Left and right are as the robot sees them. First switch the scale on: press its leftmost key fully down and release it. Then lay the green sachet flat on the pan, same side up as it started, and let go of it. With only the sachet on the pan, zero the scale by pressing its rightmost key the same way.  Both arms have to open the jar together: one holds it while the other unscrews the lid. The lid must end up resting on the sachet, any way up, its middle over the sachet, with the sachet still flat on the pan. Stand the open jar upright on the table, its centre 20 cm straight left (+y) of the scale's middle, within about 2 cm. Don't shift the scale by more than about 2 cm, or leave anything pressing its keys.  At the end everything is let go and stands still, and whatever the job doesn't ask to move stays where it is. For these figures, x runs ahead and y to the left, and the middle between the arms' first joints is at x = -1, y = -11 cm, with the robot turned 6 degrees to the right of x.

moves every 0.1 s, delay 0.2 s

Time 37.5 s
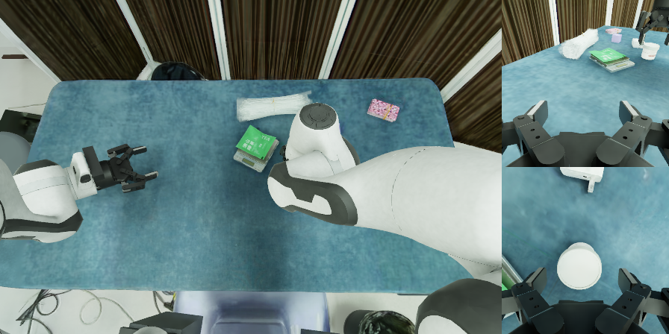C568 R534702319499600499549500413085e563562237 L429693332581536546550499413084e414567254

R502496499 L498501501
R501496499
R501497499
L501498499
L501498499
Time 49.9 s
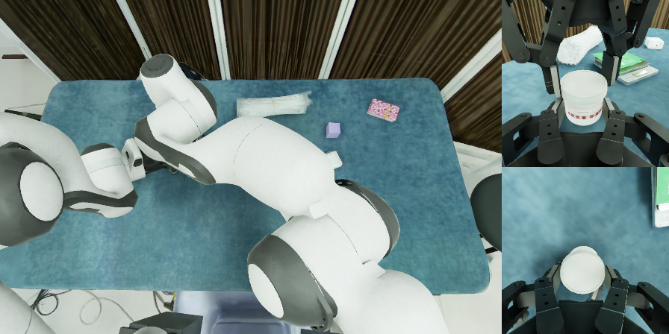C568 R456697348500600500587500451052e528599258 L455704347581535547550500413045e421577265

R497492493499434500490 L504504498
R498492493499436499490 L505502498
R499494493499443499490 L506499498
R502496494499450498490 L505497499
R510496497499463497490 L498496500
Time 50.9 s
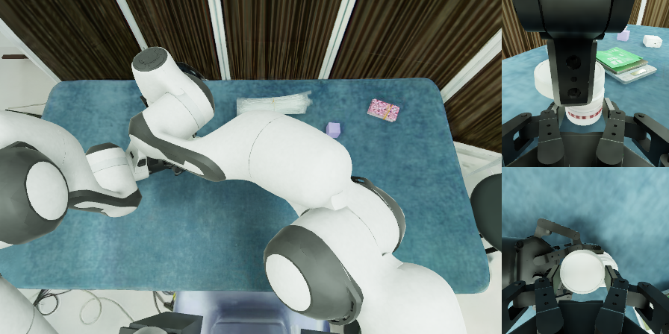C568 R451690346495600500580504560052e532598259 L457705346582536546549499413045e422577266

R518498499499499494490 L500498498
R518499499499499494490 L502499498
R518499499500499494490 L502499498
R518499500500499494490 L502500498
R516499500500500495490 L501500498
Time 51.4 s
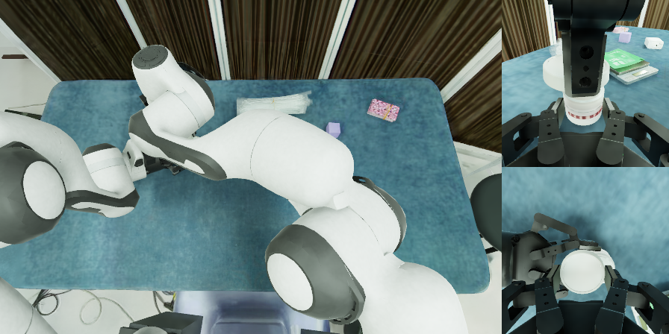C568 R452690346496600500578503562052e533598260 L456705347582534546550499413045e421577265

R511499499500500497490 L501500498
R506499499
R502500498
R500500497
R500501497
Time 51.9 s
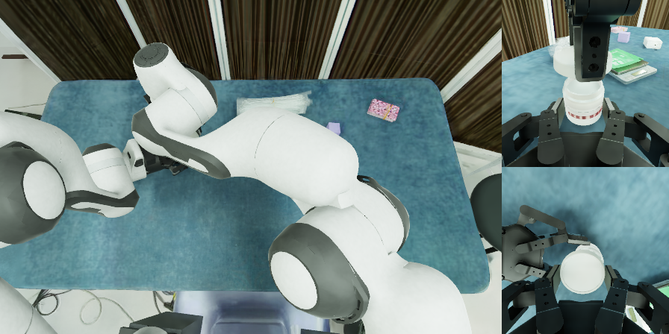C568 R456689347500600500578500562052e534597260 L456705346582535546549499413045e421577265

R500501497
hold
hold
hold
hold
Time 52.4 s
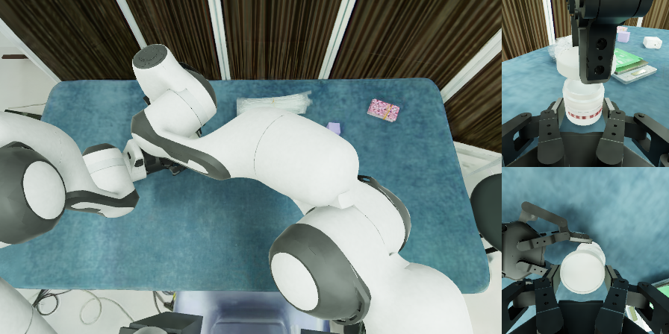C568 R456689346501600499578500563052e534597260 L456705346582535546549499413045e421577265

hold
R499500502
R498501501
R498501501
R498501501
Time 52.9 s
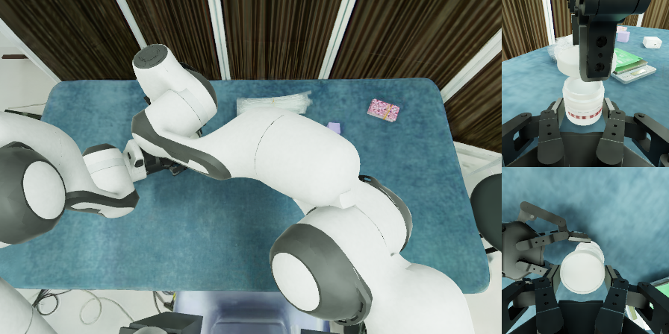C568 R456689346501600499578500562052e534597259 L456705346582535546549499413045e421577265

hold
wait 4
R508499502 L500502501
R515499502 L499503501
R535498504 L499506501
R552497505 L498510501
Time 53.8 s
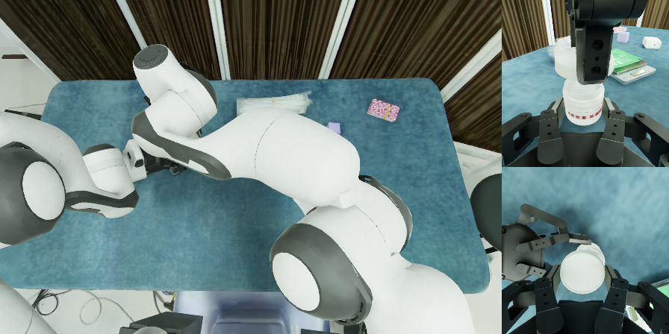C568 R457689346500600500578500562052e536595260 L456705346582535546549499413045e421577265

R569502505 L497514501
R578506504 L497518501
R582512501 L497519502
R582516499499497500490 L496519503
R574519498499497500490 L496516505
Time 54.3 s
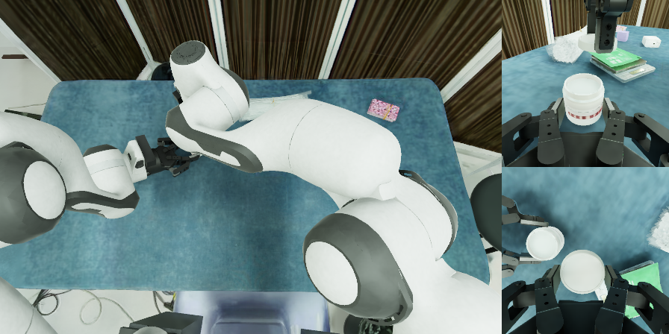C568 R477691350500600501580499560052e545590260 L456706345582535545549499413045e421578266

R566520498499497500490 L495513507
R548519498499497500490 L495511508
R532518498500497500490 L495509508
R516514498500497500490 L496509508501498500540
R506511499500497500490 L496509508501498500540
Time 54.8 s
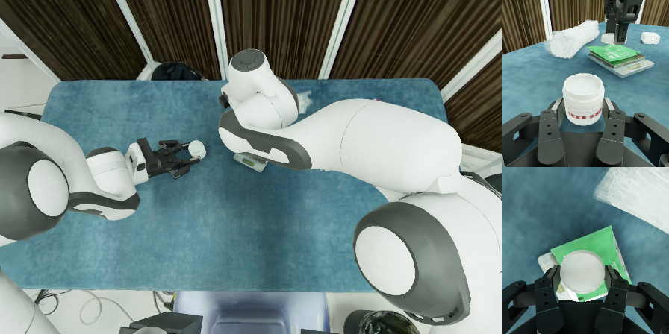C568 R504700351500600499580500560052e559586259 L456708344582535545548499413045e421579267

R501507501500497500490 L496508507501498500540
R500505503501497500490 L497507506501498500533
R500503504501497500490 L498504504501499499524
R501503504501497500490 L499501502500499499516
R501502505501497499526 L497498499500500499508
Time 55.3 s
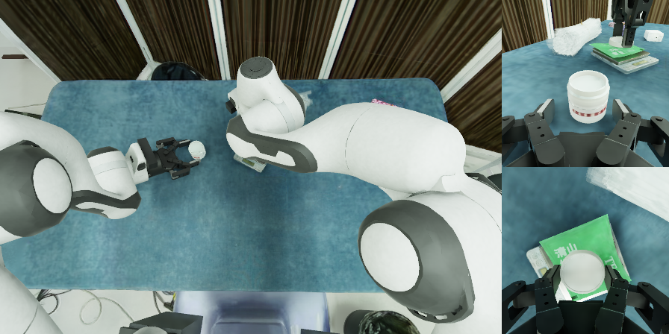C568 R505703350500600499580501560052e560586259 L455710346582535546549500413073e420581268

R501501505501497499526 L495494497
R501501505500497499526 L488491492
R501501505500497500519 L483487488
R501497505500498500510 L477483482
R500493505 L474479477
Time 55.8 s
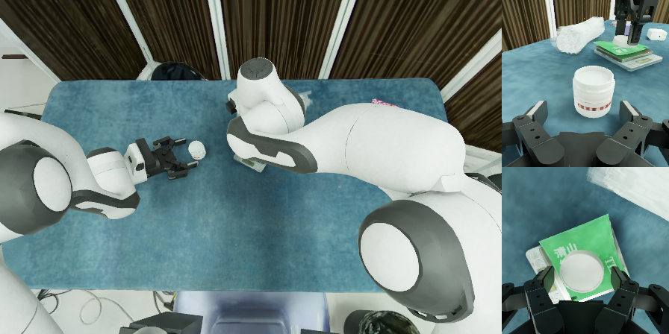C568 R506704350500600499579501561077e560586259 L452711347581535548551500414085e419581268

R498480504 L473468472
R498469503 L474459471
R498453502 L477448471
R497442499 L481441471
R497437495497500500506 L488447474497502500500
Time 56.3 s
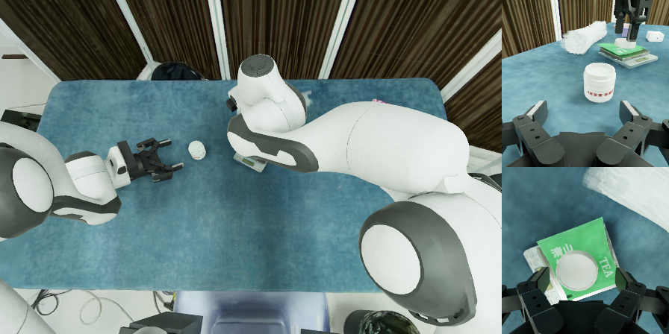C568 R506699352500600502578498562078e560584257 L441705343581534548551501414085e416577264

R498436493496500501506 L493455476497502500500
R499449492496500501505 L500469479497502500500
R499462492496500502500 L504481481497502499500
R499479492495500502500 L506489483496502499500
R499490491495500502500 L506492485496502499500
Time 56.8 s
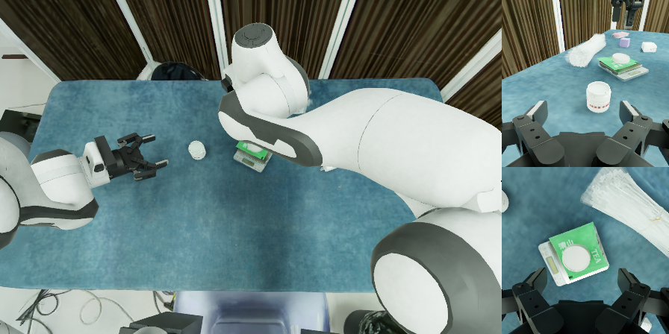C568 R506680353502600504578496562084e559576252 L435692340580534549551503414085e416569256

R498496491495501502500 L505492486496502499500
R497497492495501502500 L505492487497502499500
R497497492495501502500 L504492489497502499500
R497497492495501502500 L502493492
R497497494496500502500 L501495496
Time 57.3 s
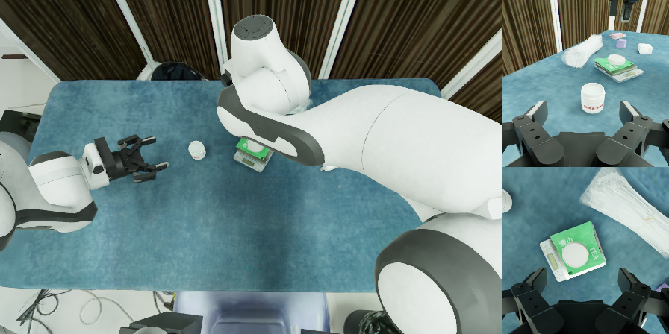C568 R506677353502600504578496562085e559575251 L437691337581534548550500414085e416567254

R498497498497500502500 L500498499
R499498500 L500500500
L500502501
R499501502 L499503501
R499502501 L499502501
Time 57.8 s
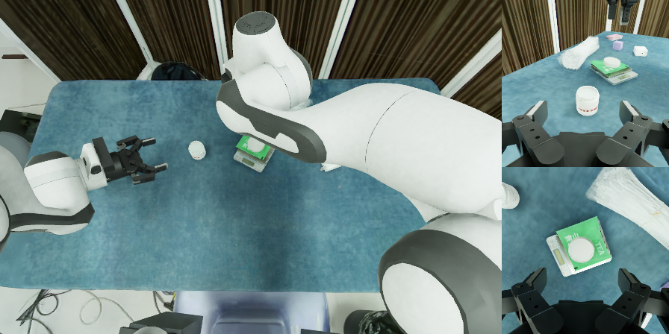C568 R506676351500600499578500562085e560574251 L437689336582535546550499413085e417565252

R498503501 L499502501
R498503501 L500502501
R499502501 L500502501
R499502502 L500502501
L500502501
L500502501
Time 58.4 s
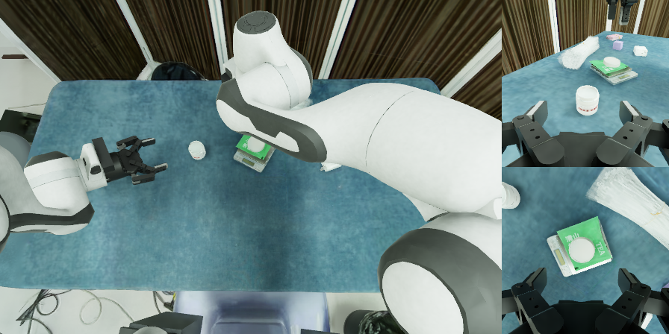C568 R506676351500600499578501562085e560575251 L437689336582535546550499413085e417565252

L500502501
L500502502
L500502502
L500501502
L500501502
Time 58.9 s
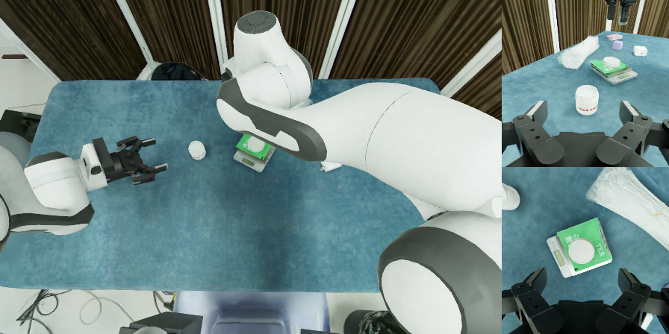C568 R506676351500600499578501562085e560575251 L437690335582535546550498413085e417566253

hold
hold
hold
hold
hold
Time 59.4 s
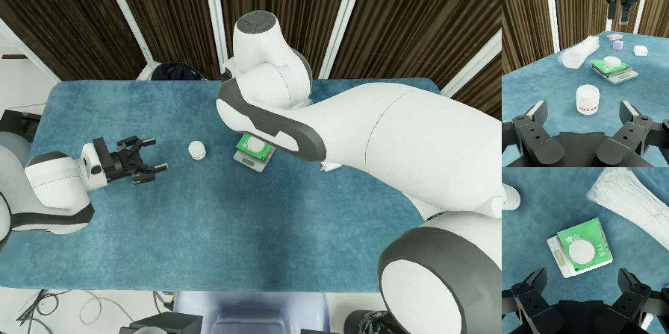C568 R505676351500600499578501562085e560575251 L437690336582535546550499413085e417566253

hold
hold
hold
hold
hold
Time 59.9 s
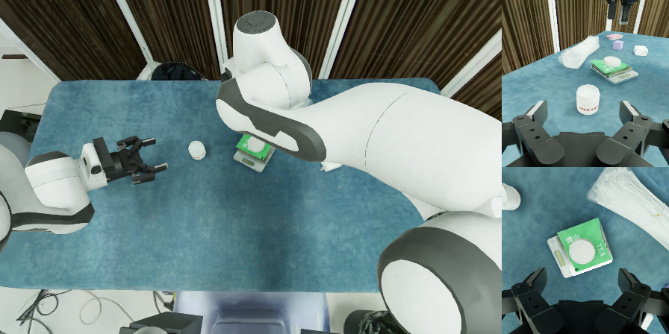C568 R505676351500600499578501562085e560575251 L437690336582535546550499413085e417566253

hold
hold
hold
hold
hold
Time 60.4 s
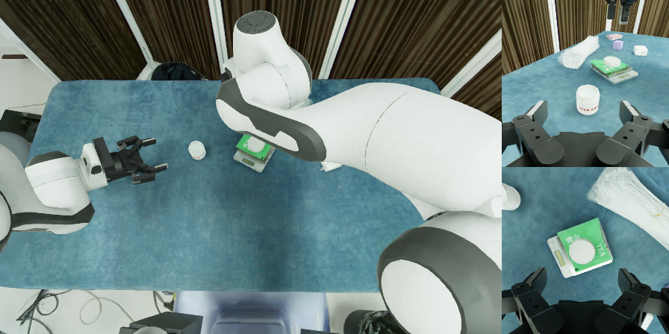C568 R505676351500600499578501562085e560575251 L437690336582535546550499413085e417566253

done
